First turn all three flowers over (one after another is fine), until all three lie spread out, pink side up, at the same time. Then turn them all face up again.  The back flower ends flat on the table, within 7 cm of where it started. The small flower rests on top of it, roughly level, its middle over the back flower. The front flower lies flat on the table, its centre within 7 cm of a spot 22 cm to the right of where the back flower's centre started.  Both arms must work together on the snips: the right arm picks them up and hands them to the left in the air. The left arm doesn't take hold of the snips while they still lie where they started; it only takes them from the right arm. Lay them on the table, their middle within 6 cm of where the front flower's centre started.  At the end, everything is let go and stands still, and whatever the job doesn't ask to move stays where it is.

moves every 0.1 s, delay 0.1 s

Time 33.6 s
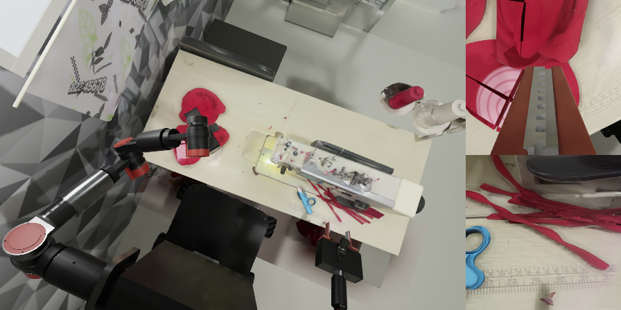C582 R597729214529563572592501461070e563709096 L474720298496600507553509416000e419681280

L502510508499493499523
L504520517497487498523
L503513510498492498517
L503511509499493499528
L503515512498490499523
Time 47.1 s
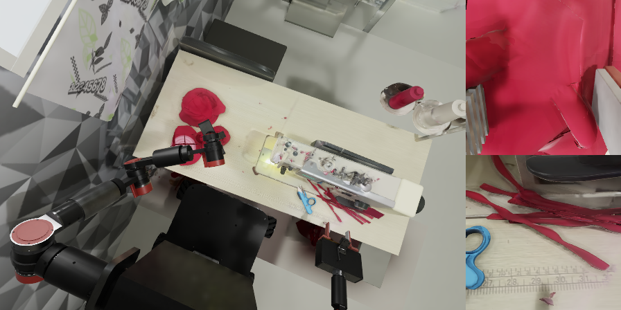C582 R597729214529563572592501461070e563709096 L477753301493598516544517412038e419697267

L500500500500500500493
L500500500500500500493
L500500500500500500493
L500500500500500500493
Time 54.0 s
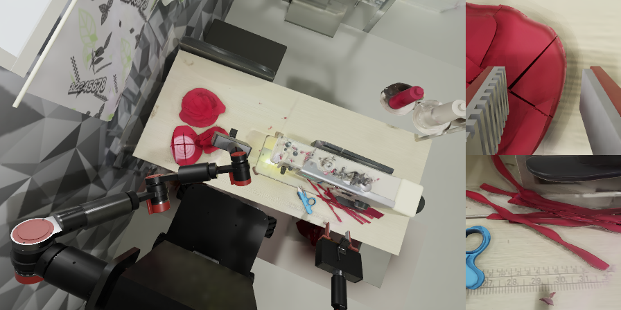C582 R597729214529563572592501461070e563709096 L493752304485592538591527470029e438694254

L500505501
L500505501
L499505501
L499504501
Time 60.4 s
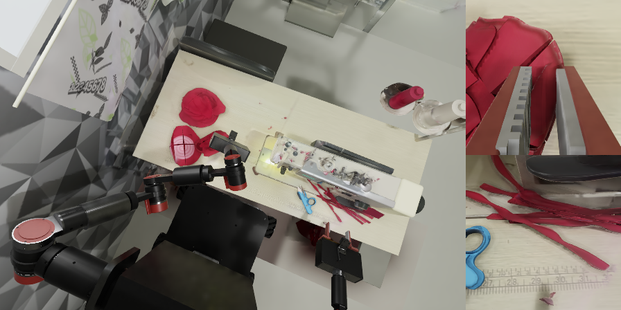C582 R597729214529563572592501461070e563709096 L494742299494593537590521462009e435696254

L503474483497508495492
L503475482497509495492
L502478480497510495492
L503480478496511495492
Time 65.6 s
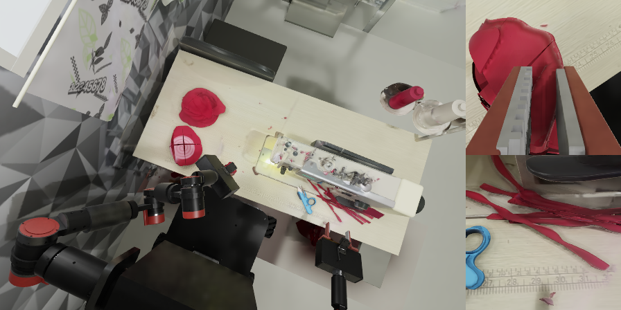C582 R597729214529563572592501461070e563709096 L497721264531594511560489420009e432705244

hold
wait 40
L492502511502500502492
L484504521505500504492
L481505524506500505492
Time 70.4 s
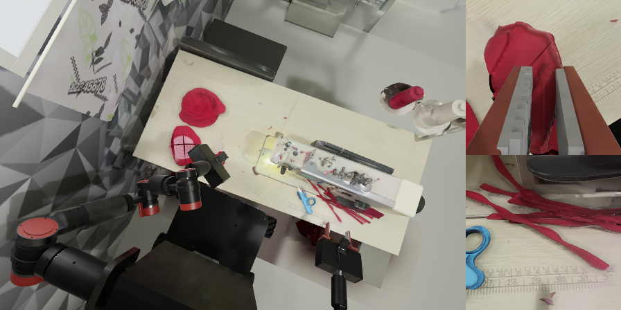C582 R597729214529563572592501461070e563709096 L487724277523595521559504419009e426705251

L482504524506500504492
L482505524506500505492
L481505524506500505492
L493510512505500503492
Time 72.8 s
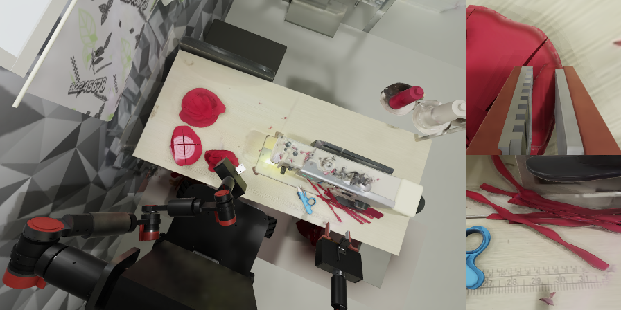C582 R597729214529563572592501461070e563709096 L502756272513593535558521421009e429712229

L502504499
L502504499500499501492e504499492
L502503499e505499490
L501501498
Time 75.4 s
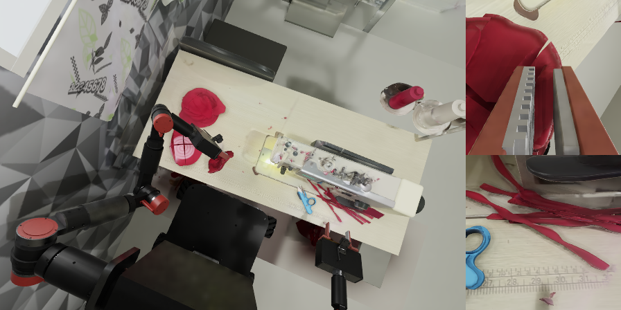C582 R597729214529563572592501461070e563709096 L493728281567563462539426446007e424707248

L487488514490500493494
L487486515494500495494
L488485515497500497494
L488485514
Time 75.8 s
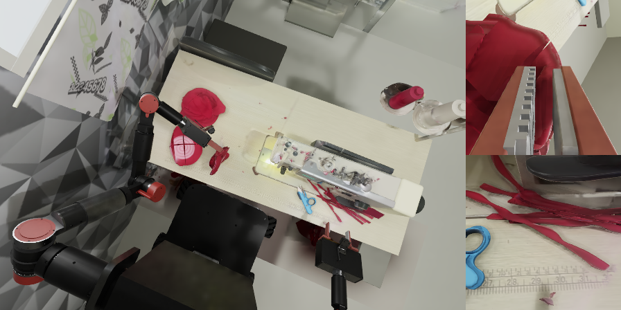C582 R597729214529563572592501461070e563709096 L487723287573551454532416457007e421704255

L493491508
L498498502
hold
hold
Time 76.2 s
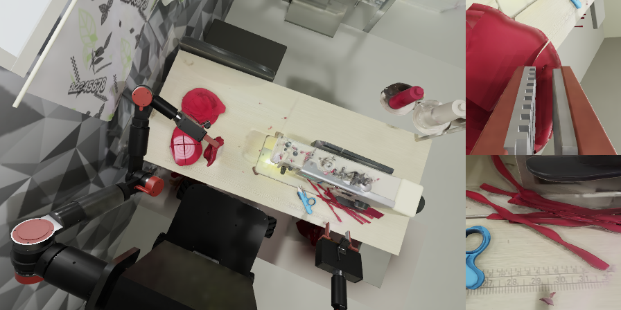C582 R597729214529563572592501461070e563709096 L485720291573550454531415457006e419702259

hold
hold
hold
hold
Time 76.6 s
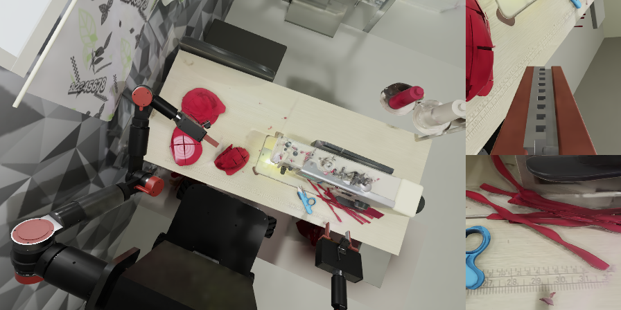C582 R597729214529563572592501461070e563709096 L485720291573550454531415457000e419702259

hold
hold
hold
hold
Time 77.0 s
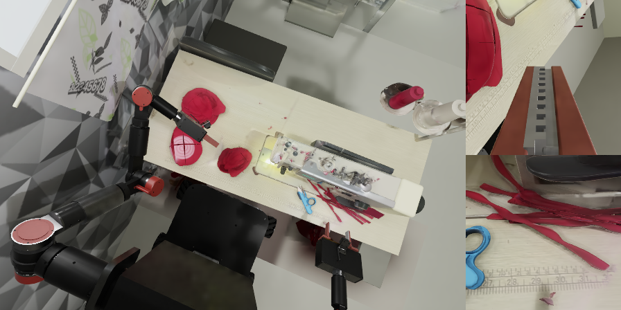C582 R597729214529563572592501461070e563709096 L485720291573550454531415457000e420703258

hold
L500506499502496506514
L500512497503491513509
L500514496503491514511
L499515497503491514506
L499514497503491514512
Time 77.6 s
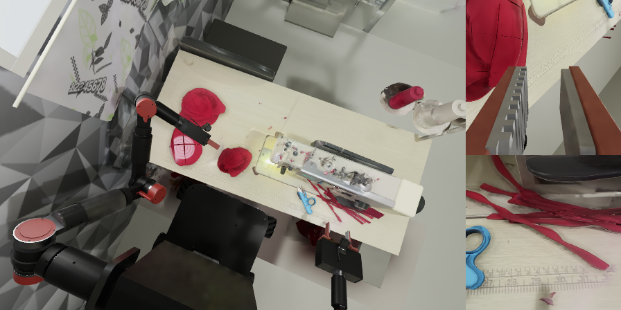C582 R597729214529563572592501461070e563709096 L484724290568564465551424459015e422705254

L499514497503491514509
L500514497504491514512
L500514496504491514508
L499514497503490513511
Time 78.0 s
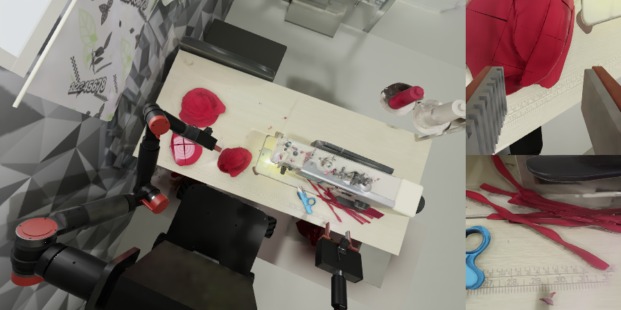C582 R597729214529563572592501461070e563709096 L484731288556580477571439465032e425707248

L498514497503490514508
L499512497503492513512
L499510498503494510509
L499508498502494508500e500502498
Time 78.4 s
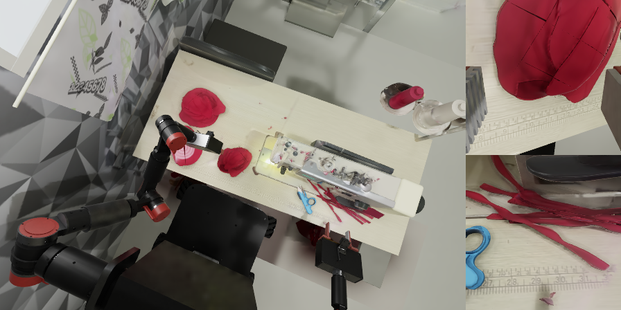C582 R597729214529563572592501461070e563709096 L484736287542590488586456473048e428707244

L500504499501497505500
L500504500501498504508
L499505500501497504508
L499504499501497505500
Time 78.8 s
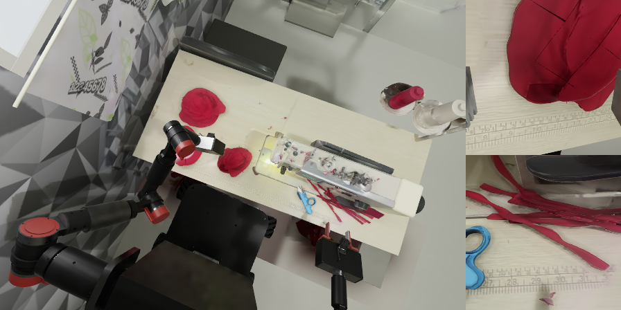C582 R597729214529563572592501461070e563709096 L483738287535593492591464478057e428708243

L499504499501497505500
L500505499501497504500
L500504499501497504500
hold
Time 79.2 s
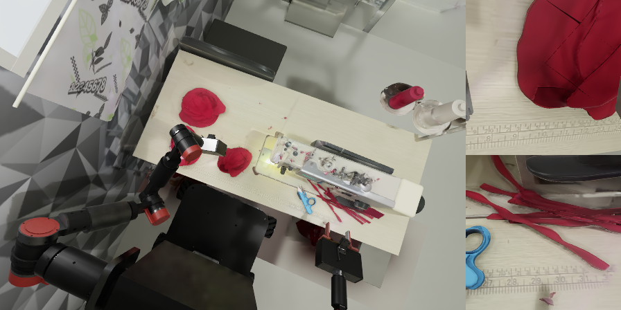C582 R597729214529563572592501461070e563709096 L483740286529596494594471482058e429707242

hold
hold
hold
L500514495501500500480
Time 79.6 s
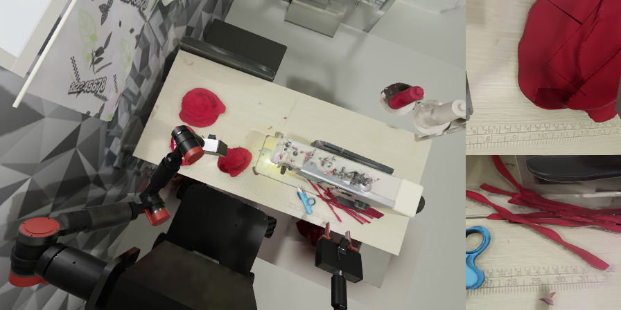C582 R597729214529563572592501461070e563709096 L483741286528596495594472482058e429708241

L501525491501500500480
L500525491500500501488
L500513495
L500510497500500500487
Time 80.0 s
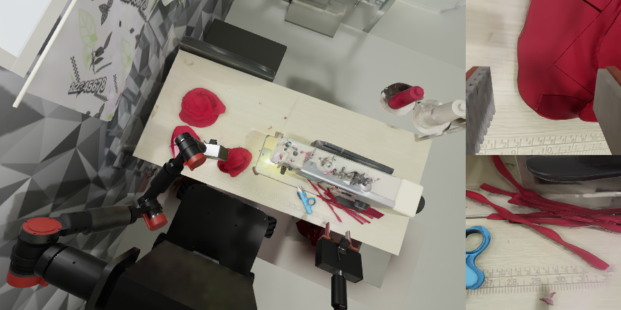C582 R597729214529563572592501461070e563709096 L484749283528596495594472482040e427711237

L500513498500500500488
L500513498500500500495
L500510498
L500508498e493503501
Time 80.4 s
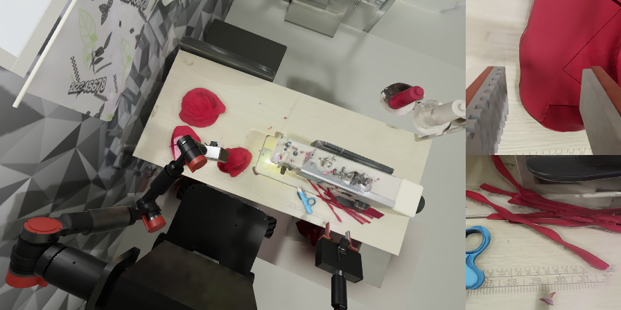C582 R597729214529563572592501461070e563709096 L484753282528596496594472483029e425712235

L500506499e494502502
L499505500
L500505499
L500505499
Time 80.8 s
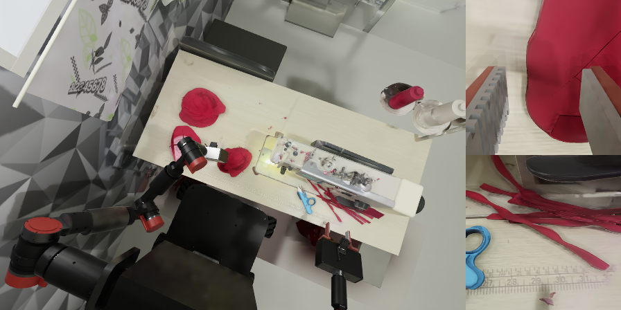C582 R597729214529563572592501461070e563709096 L484756282528596496594472483029e423713235

L500505499
L500504499
hold
hold
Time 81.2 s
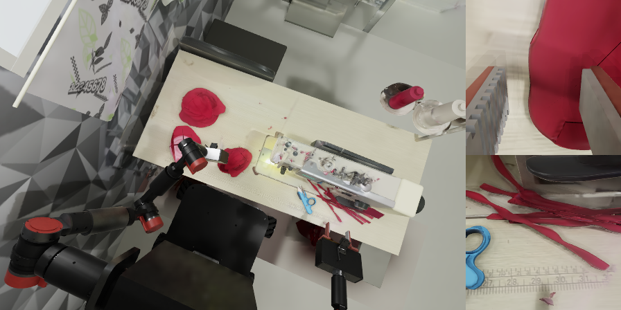C582 R597729214529563572592501461070e563709096 L484758281528596496594472483029e423714235

hold
hold
L500501500
L500502500499500500500
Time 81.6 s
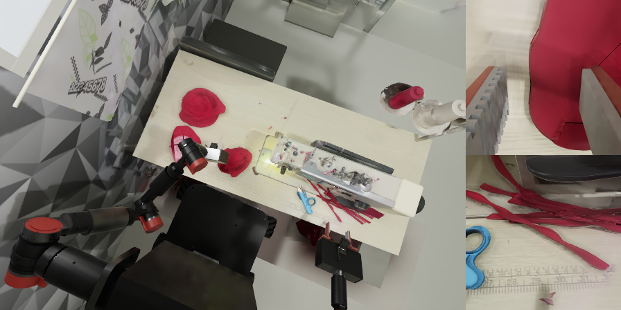C582 R597729214529563572592501461070e563709096 L484758281528596496594472483029e422714235

hold
L500502500
L500502500
L500503500
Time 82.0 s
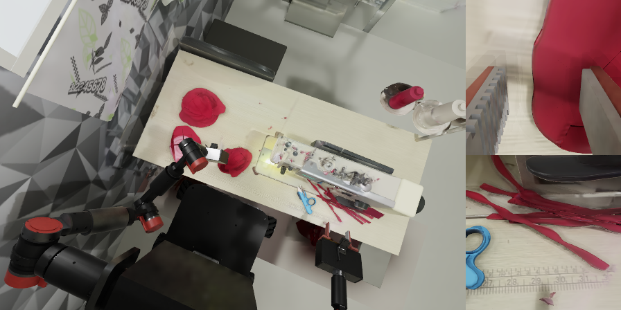C582 R597729214529563572592501461070e563709096 L484759281527596495594472483029e422714235

L500503500
L500502500
L500502500
L500503500
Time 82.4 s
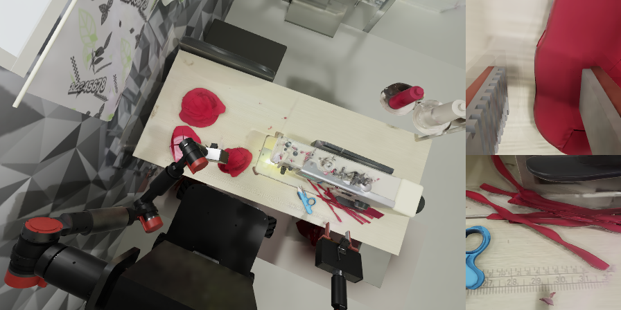C582 R597729214529563572592501461070e563709096 L484760281528596495594472483029e422714235

hold
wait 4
L500501500
L500502500
hold
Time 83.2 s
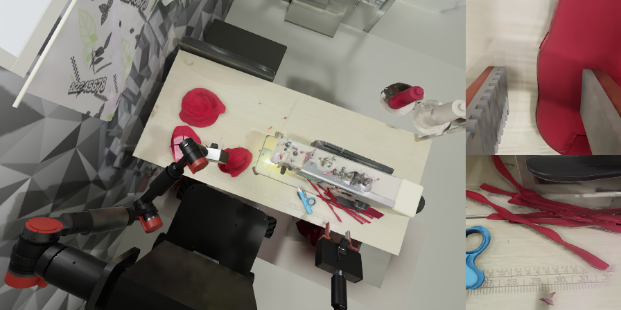C582 R597729214529563572592501461070e563709096 L484760282528596495594472482029e422714235

hold
hold
L500499500
L499498500
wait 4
L501499499
L502498497
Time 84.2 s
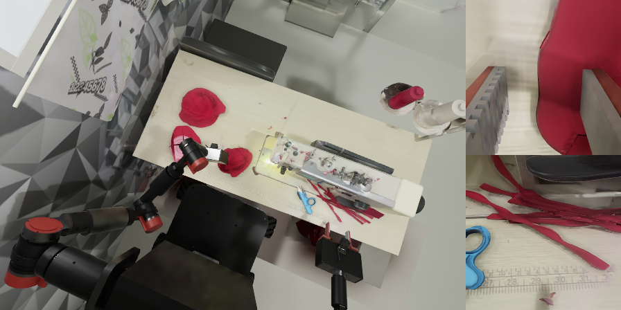C582 R597729214529563572592501461070e563709096 L484760281527596495594472482029e422714234

L501499498500500500472
L500500499500500500472
L500500500500500500482
L500500500500500500492
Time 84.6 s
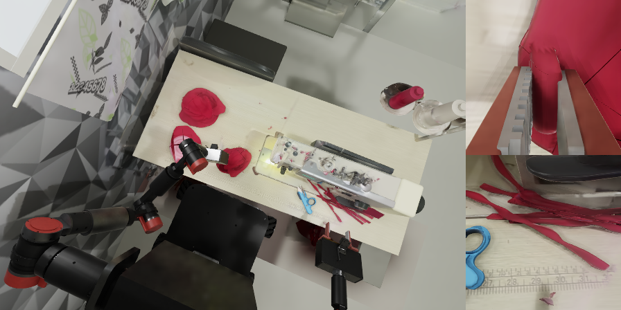C582 R597729214529563572592501461070e563709096 L484760281528596495594472482009e422714234

L500499500500500500492
L500500500500500500492
hold
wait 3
L487487513501508502492
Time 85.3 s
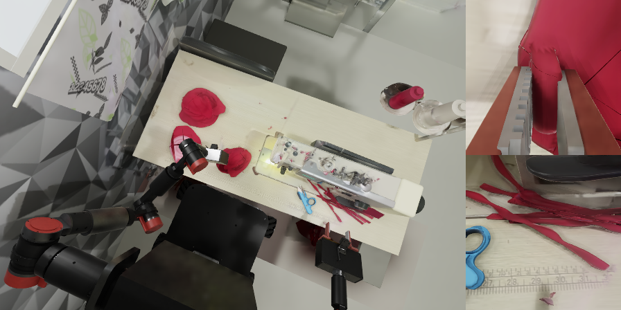C582 R597729214529563572592501461070e563709096 L484760281528596495594472482009e422714236

L474474526502515504492
L471470531503516505492
L471471530503517505492
L471471531503517505492
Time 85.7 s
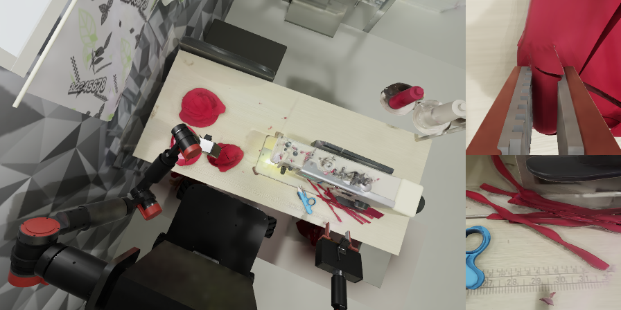C582 R597729214529563572592501461070e563709096 L474750290520598493590479461009e420710247

L471470530503517505492
L482474524503517504492
L493479517503516504492
L500483512503517504492
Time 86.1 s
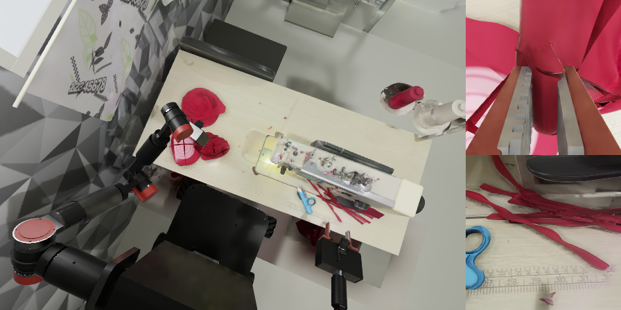C582 R597729214529563572592501461070e563709096 L464739301511599493578487438009e417702262

L504485510504517504492e499483520
L505485509504517503492e499483518
L504485509504517503492
L504484506505516503492
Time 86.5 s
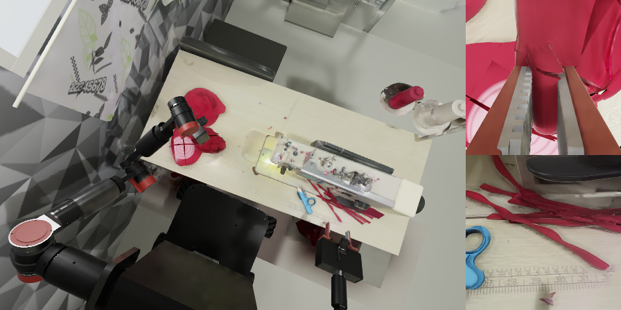C582 R597729214529563572592501461070e563709096 L465733305504600496559495419009e417695270

L505483503506516503492
L509486490507509504492
L512489478508502504492
L514496471505501503492
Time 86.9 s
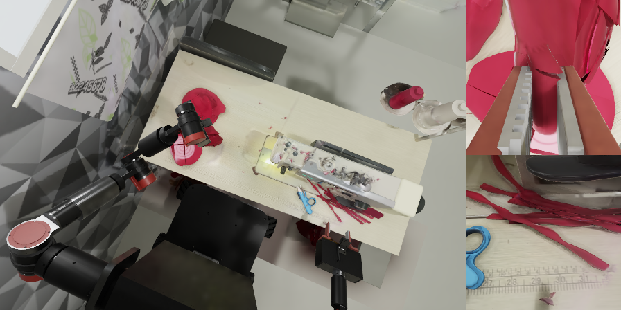C582 R597729214529563572592501461070e563709096 L468726303498600506544506410009e420692271

L515501470
L513503473501500500492
L512507474
L513511472
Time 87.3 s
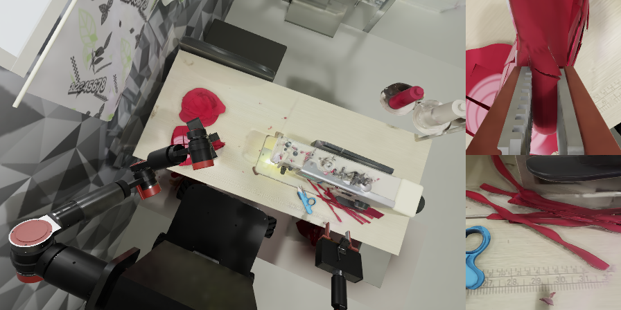C582 R597729214529563572592501461070e563709096 L475727290496599510544510411009e426696264

L514512471
L509508481
L508512483e500505494
L511519479e500508489
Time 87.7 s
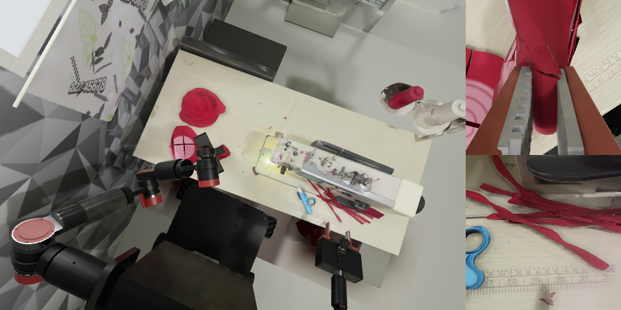C582 R597729214529563572592501461070e563709096 L479731281496599510543511411009e428699258

L511523476
L507515485
L506516487
L508524483
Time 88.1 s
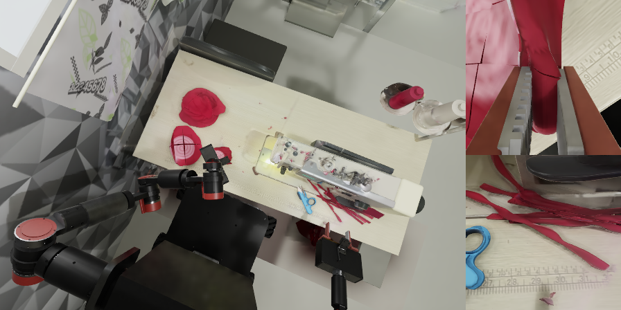C582 R597729214529563572592501461070e563709096 L483739273496599510543510411009e428702254

L508526481
L505518488
L504516492e502507484
L504517492e502508482
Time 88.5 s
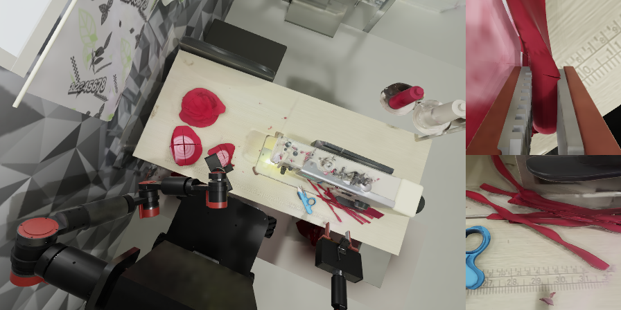C582 R597729214529563572592501461070e563709096 L486748267496599510543510410009e428706249

L503515492
L502512495
L502509496
L501508497e503504487
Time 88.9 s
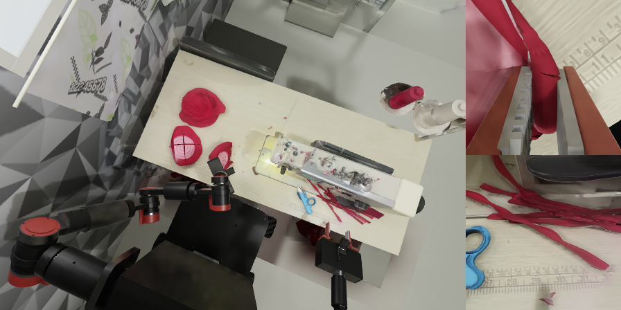C582 R597729214529563572592501461070e563709096 L487754264497600509543510410009e428708244

L501506497e503504486
L501505496
L501504498
L501504499
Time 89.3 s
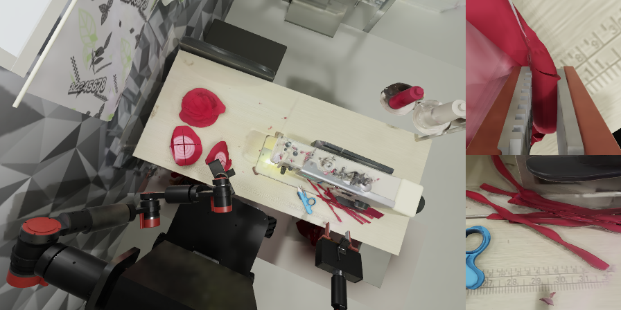C582 R597729214529563572592501461070e563709096 L488756263496599510543510411009e428709240

L501505499e503502490
L501505498e503502488
L501502498
hold
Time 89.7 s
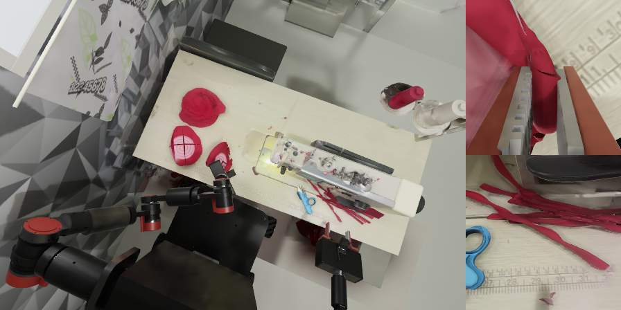C582 R597729214529563572592501461070e563709096 L488758263496599510543510411009e429710238

hold
hold
hold
hold
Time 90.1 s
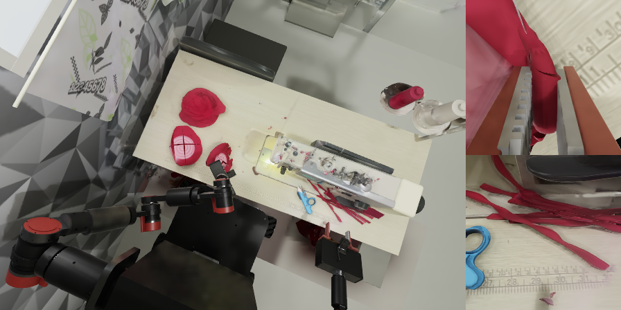C582 R597729214529563572592501461070e563709096 L488758263496599510543510411009e429710237

hold
hold
L500500500500500500514
L500500500500500500508
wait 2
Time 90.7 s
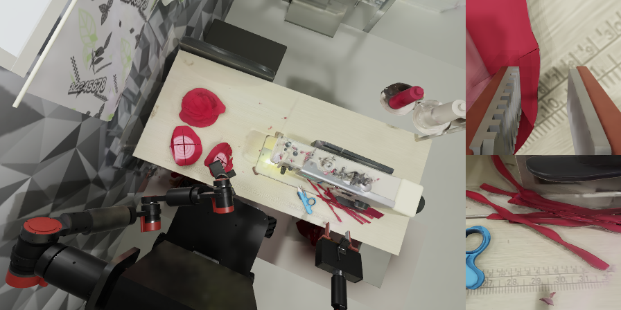C582 R597729214529563572592501461070e563709096 L488758263496599510543510410018e429710237

hold
hold
hold
L500481500502500502517
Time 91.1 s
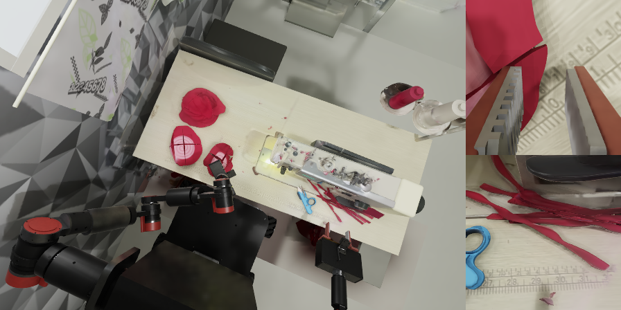C582 R597729214529563572592501461070e563709096 L488758263496599510543510410017e429710238

L499462501505500503517
L497462511510500504533
L492469520514500507525
L494483513508500504515
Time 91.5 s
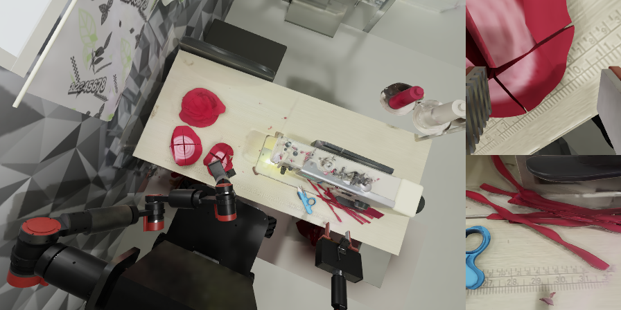C582 R597729214529563572592501461070e563709096 L486745266490597520542522412049e433706239

L499496503
hold
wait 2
L500500500503477494500
L500500501506455489500
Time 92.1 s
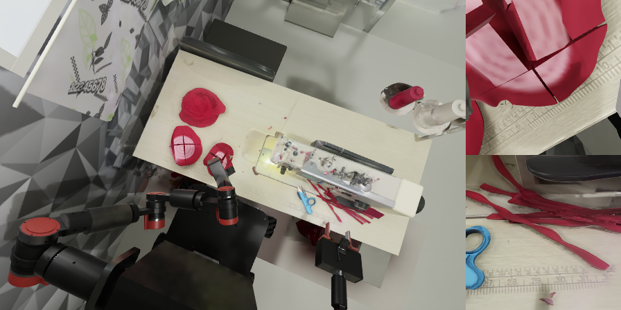C582 R597729214529563572592501461070e563709096 L486742268488596525549527417059e435705239

L501500499506451487500
L500500499506450487500
L500500499506451487500
Re500500500 L501500499503474493500e500500498
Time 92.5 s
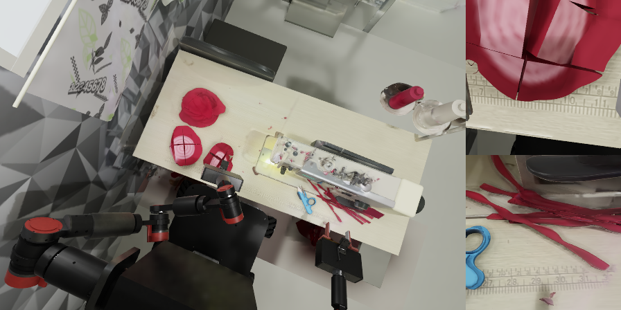C582 R597729214529563572592501461070e563709096 L486742268488596525596517479059e438705230

Re500500500 L500501498500496499500e496501514
L499500501503477495500
Re500500500 L500500501503478495500e501500497
Re500500500 L501500499501496499500e497501507
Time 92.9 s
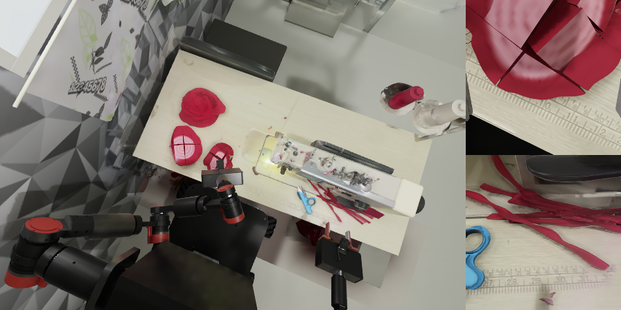C582 R597729214529563572592501461070e563709096 L486742268488596525599510510059e438705228

L500500500503477494500
Re500500500 L500500500503478494500e501500496
Re500500500 L500500499500496499500e497501507
L499500501503477494500
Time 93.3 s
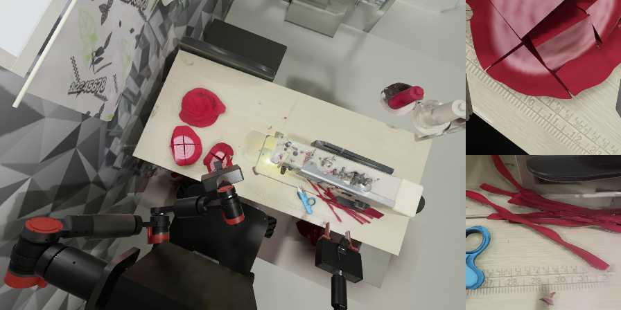C582 R597729214529563572592501461070e563709096 L486742268488596525595504532059e438705228

L500500501503477494500
L500500499500496499500
hold
hold
